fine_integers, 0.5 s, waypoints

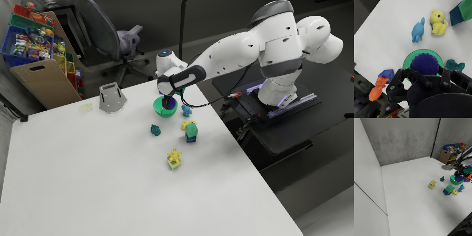R 536 -243 103, -2 1 -100, 66 75 -1, 75. Camera 774 399 894, -24 -54 -81, -91 41 0
53558,-24330,10282,-10968,-29179,-50,7516

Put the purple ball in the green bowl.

54288,-25073,5232,-10859,-29442,54,3435
